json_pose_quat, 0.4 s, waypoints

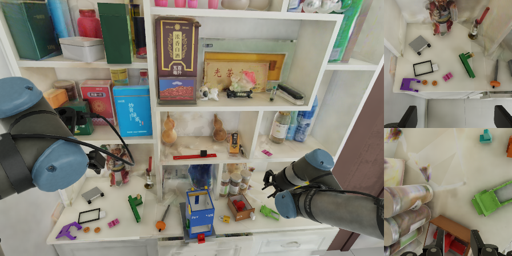R 514 -298 141, 39 20 -90, -78 -44 -44, 34. L 370 363 413, 46 -1 -89, -1 -100 1, 87. Camera -95 108 817, 86 -9 -50, -8 -100 3
{"right": {"position": [0.514, -0.298, 0.141], "rotation": [0.192, -0.839, 0.494, -0.121], "gripper": 0.034}, "left": {"position": [0.370, 0.363, 0.413], "rotation": [0.004, 0.972, -0.004, 0.234], "gripper": 0.087}}

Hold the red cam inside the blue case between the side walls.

{"right": {"position": [0.538, -0.221, 0.081], "rotation": [0.127, -0.741, 0.654, 0.090]}}
